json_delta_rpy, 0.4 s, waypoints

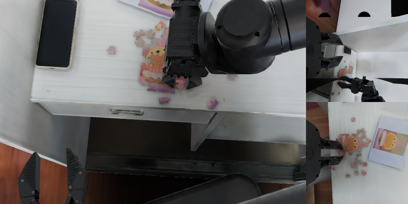R 365 -98 18, 0 0 -100, -39 -92 0, 24. L 266 175 142, 95 -15 -26, -17 -99 -2, 50. Camera 149 33 797, 24 -7 -97, -30 -95 0

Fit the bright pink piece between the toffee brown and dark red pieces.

{"right": {"position": {"x": -2.0, "y": 0.4, "z": 1.7}, "rotation": {"roll": 0.0, "pitch": 0.0, "yaw": 0.1}, "grip": 0.08}, "left": {"position": {"x": 0.0, "y": -0.1, "z": -0.1}}}
